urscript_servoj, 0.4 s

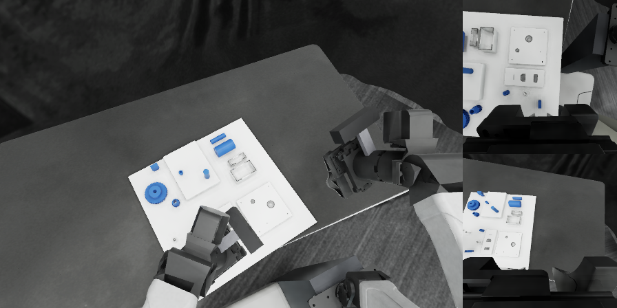R joints -23 67 65 -59 -18 -29, 237 -315 173, 54 11 -83, 18 -98 -1, 59. L joints -46 91 63 -43 12 32, 208 16 67, 7 -37 -93, -98 -18 0, 26. Camera 147 0 762, 38 -18 -91, -43 -90 0
servoj([-0.4101, 1.1650, 1.1278, -1.0378, -0.3200, -0.5043]) # right
rq_move(50) # right
servoj([-0.8055, 1.5898, 1.0969, -0.7514, 0.2095, 0.5514]) # left
rq_move(164) # left

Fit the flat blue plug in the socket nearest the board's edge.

servoj([-0.4101, 1.1659, 1.1278, -1.0341, -0.3200, -0.5043]) # right
servoj([-0.8141, 1.6334, 1.0622, -0.6700, 0.2080, 0.5544]) # left
rq_move(161) # left
